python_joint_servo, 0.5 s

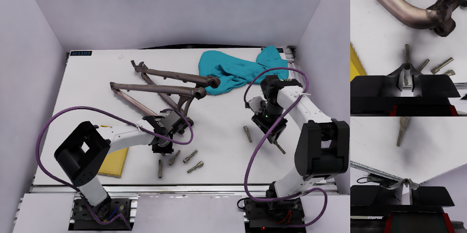R joints 3 92 67 -70 2 -32, 231 -321 96, -8 -5 -100, 58 -81 0, 17. L joints -48 97 55 -36 -13 -43, 217 85 24, 33 -2 -95, -7 -100 0, 17. Camera -176 24 953, 51 1 -86, 0 -100 -2
right.servo_j([0.046, 1.609, 1.169, -1.219, 0.036, -0.560])
right.gripper.move(0.017)
left.servo_j([-0.846, 1.687, 0.965, -0.622, -0.232, -0.747])
left.gripper.move(0.017)

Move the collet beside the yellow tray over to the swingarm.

right.gripper.move(0.000)
left.servo_j([-0.843, 1.680, 0.968, -0.631, -0.231, -0.743])
left.gripper.move(0.029)
